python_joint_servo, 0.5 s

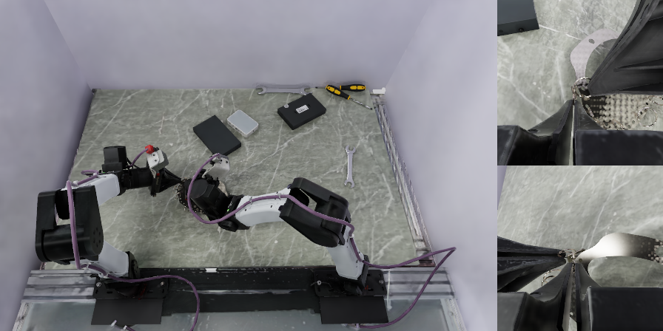R joints 66 118 66 26 36 57, 286 161 80, 83 43 -35, 15 -78 -61, 4. L joints 8 87 36 -6 66 52, 297 199 78, 34 -88 -34, -92 -38 6, 3. Camera -175 7 957, 51 -3 -86, -1 -100 3
right.servo_j([1.156, 2.068, 1.154, 0.461, 0.625, 0.988])
right.gripper.move(0.004)
left.servo_j([0.134, 1.527, 0.624, -0.106, 1.146, 0.901])
left.gripper.move(0.003)

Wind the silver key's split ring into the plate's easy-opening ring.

right.servo_j([1.180, 2.097, 1.124, 0.546, 0.728, 1.190])
right.gripper.move(0.000)
left.servo_j([0.173, 1.612, 0.595, 0.041, 1.283, 0.866])
left.gripper.move(0.000)
